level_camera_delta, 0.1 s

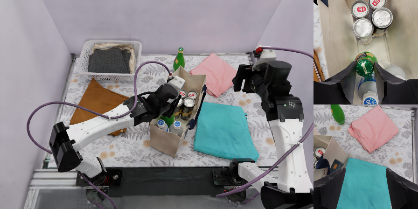R 326 620 488, -9 43 90, 100 1 10, 66. L 48 735 439, 42 63 66, 83 3 -55, 30. Camera 971, -1 86 52, 100 1 0

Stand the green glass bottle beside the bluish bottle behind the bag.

R500500500500500500501 L511445506504500494470
